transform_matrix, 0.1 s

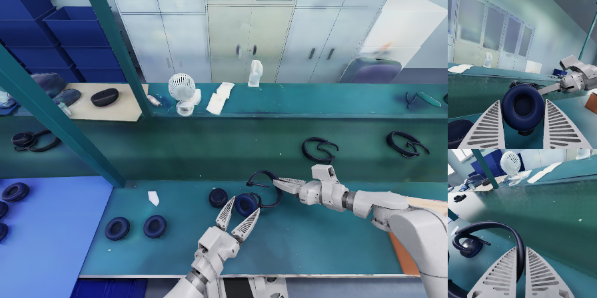R 341 -240 80, 64 48 -59, 33 -88 -35, 14. L 261 -73 127, 67 -74 -12, -69 -67 26, 83. Base. Camera 80 44 744, 57 -13 -81, -22 -98 0
right matrix: 0.690 0.332 0.643 0.341 -0.028 -0.876 0.482 -0.240 0.723 -0.350 -0.595 0.080; gripper: 0.014
left matrix: 0.272 -0.694 0.666 0.261 0.085 -0.672 -0.735 -0.073 0.959 0.257 -0.124 0.127; gripper: 0.083
base: 0.000 0.000 0.000

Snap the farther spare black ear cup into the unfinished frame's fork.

right matrix: 0.690 0.333 0.643 0.341 -0.028 -0.875 0.483 -0.240 0.724 -0.351 -0.594 0.080; gripper: 0.000
left matrix: 0.272 -0.695 0.666 0.260 0.086 -0.672 -0.736 -0.074 0.958 0.257 -0.123 0.127; gripper: 0.050
